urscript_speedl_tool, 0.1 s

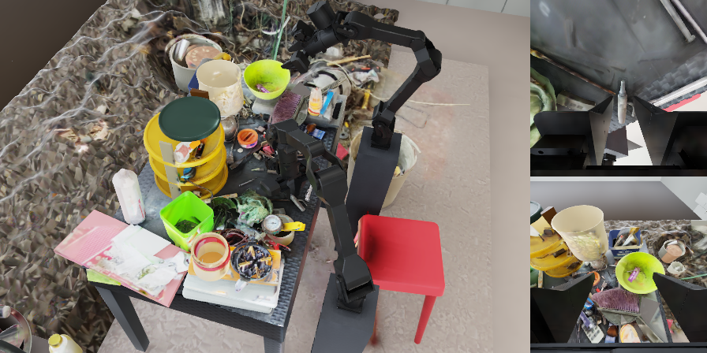R 74 870 1191, -74 63 23, 29 -1 96, 86. L 88 1134 839, 14 97 -22, 85 0 52, 29. Camera 1157, 0 78 63, 100 0 0

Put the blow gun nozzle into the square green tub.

speedl(in_tool([0.000, 0.000, 0.000, 0.00, 0.00, 0.00]), a=5) # right
rq_move(0) # right
speedl(in_tool([-0.002, -0.003, 0.011, 0.00, 0.00, 0.00]), a=5) # left
rq_move(172) # left
